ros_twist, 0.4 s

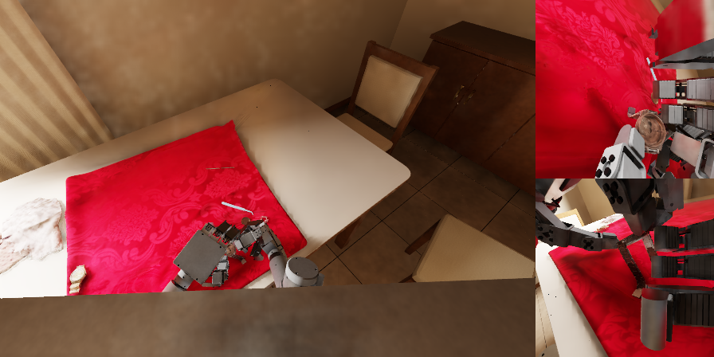R 348 102 69, -14 95 -28, -58 15 80, 8, tips -60 -81 123, -60 -94 118, -35 -109 116, -6 -90 64. L 338 133 73, 27 -18 -95, 94 -18 30, 30, tips -56 88 123, -63 132 123, -33 138 122, -11 105 32. Base. Camera 55 3 769, 62 -1 -78, -3 -100 -2

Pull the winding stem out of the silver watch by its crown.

right_twist: {linear: {x: -0.005, y: 0.008, z: -0.003}, angular: {x: 0.00, y: 0.00, z: 0.00}}
right_gripper: {position: 0.010}
right_thumb: {thumb_x: 0.000, thumb_y: 0.000, thumb_z: 0.000}
right_index: {index_x: 0.000, index_y: 0.000, index_z: 0.000}
right_middle: {middle_x: 0.000, middle_y: 0.000, middle_z: 0.000}
right_ring: {ring_x: 0.000, ring_y: 0.000, ring_z: 0.000}
left_twist: {linear: {x: 0.000, y: 0.000, z: 0.000}, angular: {x: 0.00, y: 0.00, z: 0.00}}
left_gripper: {position: 0.028}
left_thumb: {thumb_x: 0.000, thumb_y: 0.000, thumb_z: 0.000}
left_index: {index_x: 0.000, index_y: 0.000, index_z: 0.000}
left_middle: {middle_x: 0.000, middle_y: 0.000, middle_z: 0.000}
left_ring: {ring_x: 0.000, ring_y: 0.000, ring_z: 0.000}
cmd_vel: {linear: {x: 0.000, y: 0.000}, angular: {z: 0.000}}
